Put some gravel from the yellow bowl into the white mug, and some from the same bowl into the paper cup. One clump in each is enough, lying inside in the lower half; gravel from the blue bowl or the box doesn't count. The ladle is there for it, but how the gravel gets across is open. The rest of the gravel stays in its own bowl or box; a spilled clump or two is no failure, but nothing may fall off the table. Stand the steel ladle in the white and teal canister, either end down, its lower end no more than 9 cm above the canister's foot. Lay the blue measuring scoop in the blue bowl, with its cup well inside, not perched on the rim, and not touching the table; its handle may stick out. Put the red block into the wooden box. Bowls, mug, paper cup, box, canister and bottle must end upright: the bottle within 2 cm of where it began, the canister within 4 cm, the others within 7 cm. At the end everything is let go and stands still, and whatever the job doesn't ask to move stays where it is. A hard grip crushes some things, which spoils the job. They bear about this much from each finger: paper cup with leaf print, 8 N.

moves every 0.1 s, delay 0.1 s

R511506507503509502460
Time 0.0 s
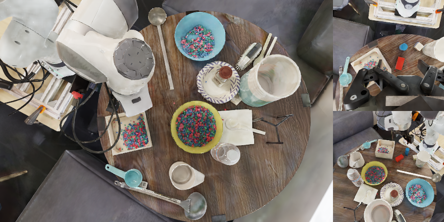C584 R464688287473596505533504594085e378617341

R523513515505519504460
R539521524509531506460
R551525529512538508467
R559527531514543510476
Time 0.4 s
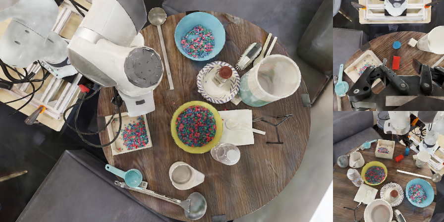C584 R469692292473595515551500586060e383617339

R561527531514545511486
R562527530514546511495
R563526530514546511500
R558523527512542509500
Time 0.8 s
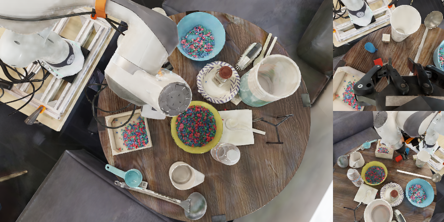C584 R486702303477588541584496554041e398617331

R552519524510537508500
R535510515506525506500
R521502507503514503500
R512497502501507501500
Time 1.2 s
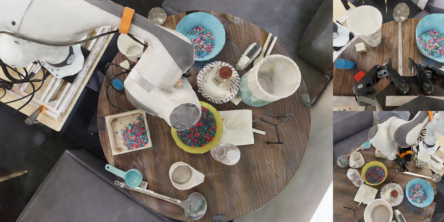C584 R499709310487582556597500524041e406619327

R508495501501504500500
R507495501501503500500
R506496501
R505497501
